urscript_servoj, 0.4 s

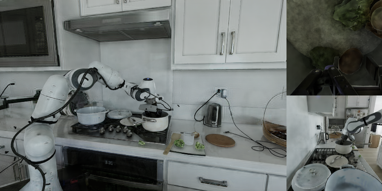R joints 4 23 0 -96 10 136 -32, 737 74 97, 29 14 -95, -47 88 -1, 48. Camera 52 -815 476, 54 83 -16, 84 -55 -1
servoj([0.0655, 0.4029, 0.0051, -1.6727, 0.1775, 2.3790, -0.5534])
rq_move(114)

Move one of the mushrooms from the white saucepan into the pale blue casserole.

servoj([0.0624, 0.4392, 0.0131, -1.6489, 0.1941, 2.4010, -0.5601])
rq_move(138)
